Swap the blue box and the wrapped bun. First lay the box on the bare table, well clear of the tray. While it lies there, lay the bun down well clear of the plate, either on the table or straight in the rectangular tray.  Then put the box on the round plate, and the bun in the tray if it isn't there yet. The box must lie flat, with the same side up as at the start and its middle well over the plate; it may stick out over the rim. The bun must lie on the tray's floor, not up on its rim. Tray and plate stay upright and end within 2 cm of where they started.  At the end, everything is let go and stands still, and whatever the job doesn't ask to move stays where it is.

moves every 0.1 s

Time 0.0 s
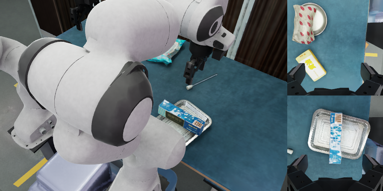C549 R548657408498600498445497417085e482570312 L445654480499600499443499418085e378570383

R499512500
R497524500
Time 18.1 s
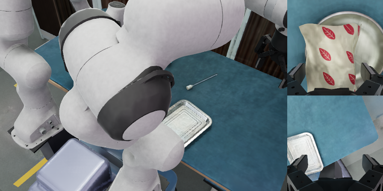C549 R595630380500600500544500410085e492566317 L475722495500600499435500424083e425572442

L501501501501499500460
L500499500500500500460
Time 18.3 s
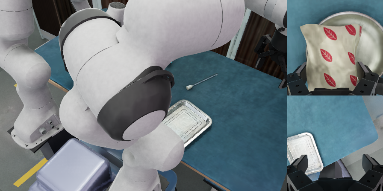C549 R595630380500600500544500410085e492566317 L476722495500600500435500424067e425572442

L499500500500500500460
L499500500500500500460
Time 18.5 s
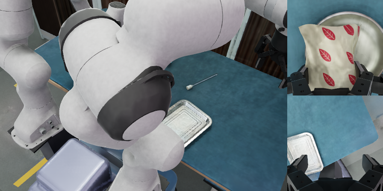C549 R595630380500600500544500410085e492566317 L475722495500600500435500424061e425572442

L500501500500500500460
L500501500500500500460
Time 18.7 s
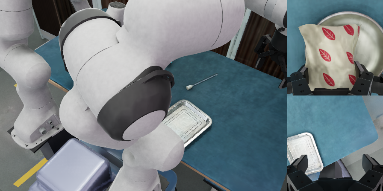C549 R595630380500600500544500410085e492566317 L475722495500600500435500424061e425572442

L500489500
L501478499
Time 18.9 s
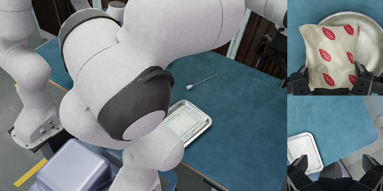C549 R595630380500600500544500410085e492566317 L475720495500600500435500424061e424571440

L505463492
L510457484
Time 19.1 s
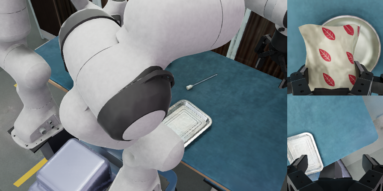C549 R595630380500600500544500410085e492566317 L477712494500600500435500424061e420568435

L512466481
L510476485
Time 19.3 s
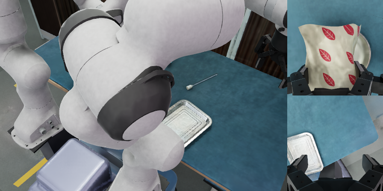C549 R595630380500600500544500410085e492566317 L480705490500600500435500424061e417566429

L504491493
L501497498
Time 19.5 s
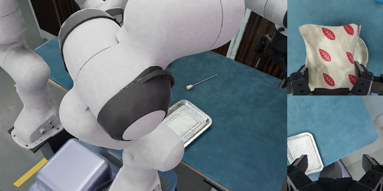C549 R595630380500600500544500410085e492566317 L480704489500600500435500424061e416565428

hold
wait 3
L507499489500495500490
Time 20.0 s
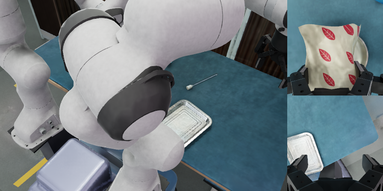C549 R595630380500600500544500410085e492566317 L480704488500600500436500423061e416565428

L515499480500491500490
L521499471500489500490
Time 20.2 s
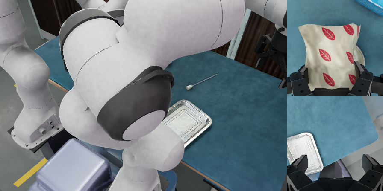C549 R595630380500600500544500410085e492566317 L484704483500600500442500418061e416565427

L520499471500488500490
L518500473500487500490
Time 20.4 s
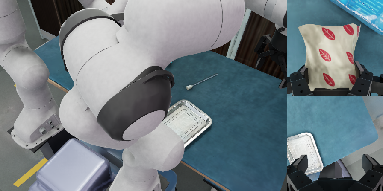C549 R595630380500600500544500410085e492566317 L489704477500600499450500413061e417565426

L519500473500487500490
L521500472501488500490
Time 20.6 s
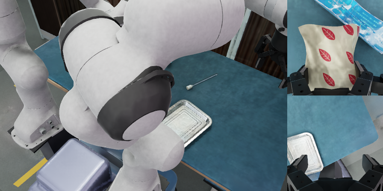C549 R595630380500600500544500410085e492566317 L493704471500600499459500409061e418565424

L521500472501488500490
L521500473500487501490
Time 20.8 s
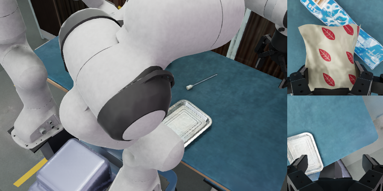C549 R595630380500600500544500410085e492566317 L497704465500600500468500405061e419565423

L520501474500487501490
L521501475500488500490
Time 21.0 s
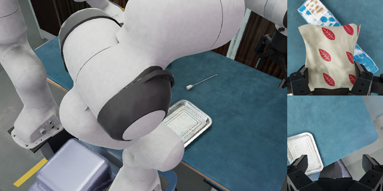C549 R595630380500600500544500410085e492566317 L502704460500600499478499403061e420566423

L521501473501488500490
L521501473501487500490
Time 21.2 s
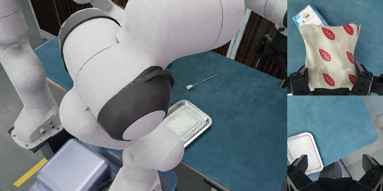C549 R595630380500600500544500410085e492566317 L506704454500600500487500401061e422566422

L522501473500488500490
L521500474500488500490
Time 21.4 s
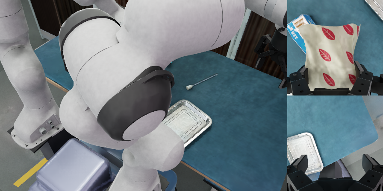C549 R595630380500600500544500410085e492566317 L511704448500600500496500400060e424566422

L520500474500487501490
L521501473501488501490
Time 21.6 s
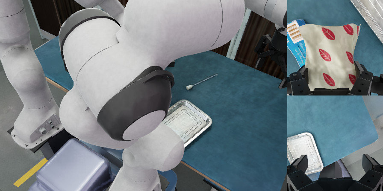C549 R595630380500600500544500410085e492566317 L515703442500600500506500400060e426567422

L522501473501488500490
L521501474500487500490
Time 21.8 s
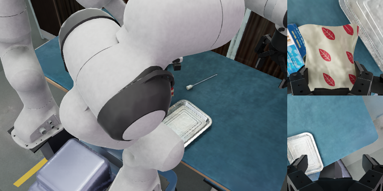C549 R595630380500600500544500410085e492566317 L519704436500600500516500401060e429568421

L520501474500487500490
L521501474500488500490
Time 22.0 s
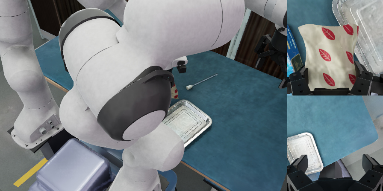C549 R595630380500600500544500410085e492566317 L523704430500600499525499403060e431569421

L522501473501488500490
L521501474501487501490
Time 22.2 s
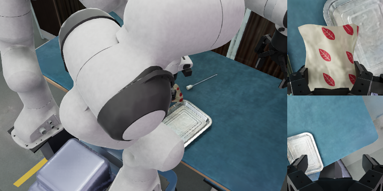C549 R595630380500600500544500410085e492566317 L528704425500600499534499406060e434570420

L521500474501487501490
L521501474500488500490
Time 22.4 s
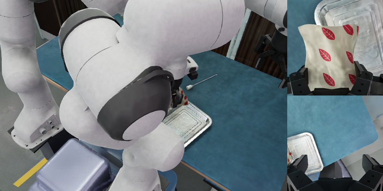C549 R595630380500600500544500410085e492566317 L532703419500600499543500410060e437572420

L521501474500488500490
L521506475501488500490
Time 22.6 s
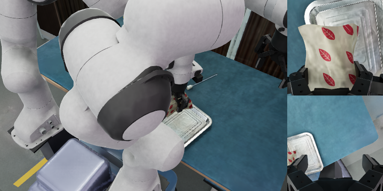C549 R595630380500600500544500410085e492566317 L536704413500600499552499414060e440573419

L521511476501488501490
L516521483501488500490
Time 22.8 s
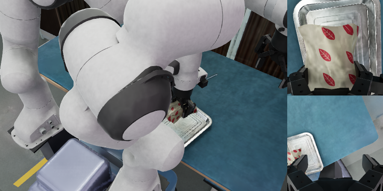C549 R595630380500600500544500410085e492566317 L540707408500600499559500420060e444576418

L510525491501489500490
L506520497501492500490
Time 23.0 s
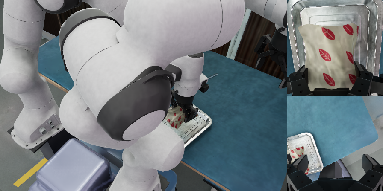C549 R595630380500600500544500410085e492566317 L542712406499600499565500424060e448579418

L503515498500497500490
L503513500
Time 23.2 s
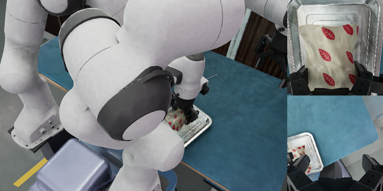C549 R595630380500600500544500410085e492566317 L542714405499600499567500425060e450580418

L501515502
L501513501
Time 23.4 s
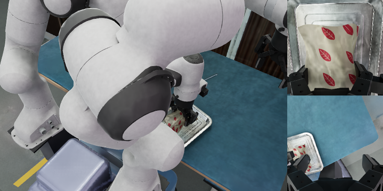C549 R595630380500600500544500410085e492566317 L542718406499600499566500425060e452582418

L501509500
L501505500
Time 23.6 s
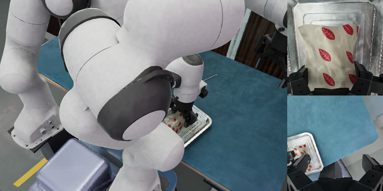C549 R595630380500600500544500410085e492566317 L542719405499600499566500425060e453582418

L501507501
L501508501
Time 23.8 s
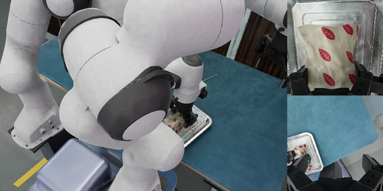C549 R595630380500600500544500410085e492566317 L542720406499600499566500425060e453583418

L502509501
L502507500
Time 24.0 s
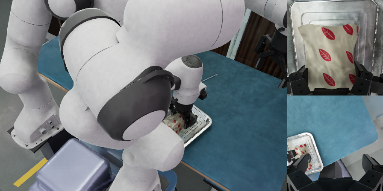C549 R595630380500600500544500410085e492566317 L542722406499600499566500425060e454584418

L502503501
L501501501
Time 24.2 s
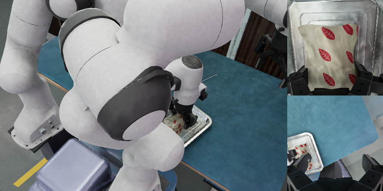C549 R595630380500600500544500410085e492566317 L542722406499600499566500425060e454584418

hold
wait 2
L500501500501499500525
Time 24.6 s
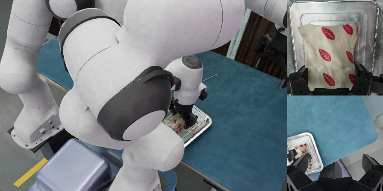C549 R595630380500600500544500410085e492566317 L543722406499600500567500425060e454584418

L500500500501499500525
L500500500500500500525
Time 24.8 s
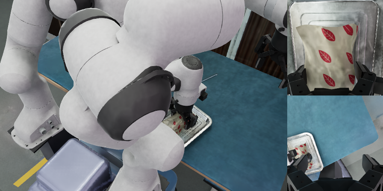C549 R595630380500600500544500410085e492566317 L543722406499600500567500426071e454584417

L500500501500500500518
L500489501500500500509
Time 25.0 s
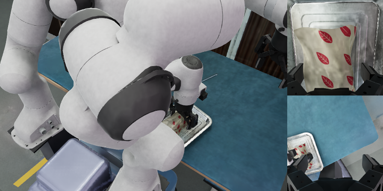C549 R595630380500600500544500410085e492566317 L543722406500600500567500426085e454584418

L500478499
L497463501
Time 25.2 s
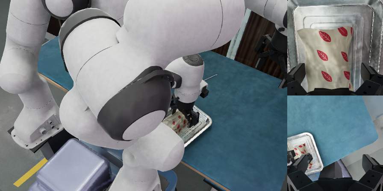C549 R595630380500600500544500410085e492566317 L543716406500600500567500426085e451581417

L494457504
L491466508
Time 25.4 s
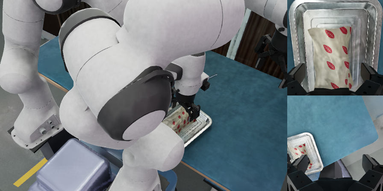C549 R595630380500600500544500410085e492566317 L542707407500600501567500426085e446577417

L489477510
L492492506
